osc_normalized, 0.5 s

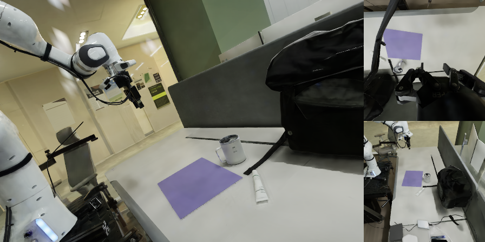R 472 173 368, 13 6 -99, 8 99 7, 67. Camera 172 -705 396, 47 86 -18, 77 -50 -39

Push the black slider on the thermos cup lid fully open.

[0.450, -0.554, -0.298, -0.048, 0.146, 0.172, 1.00]
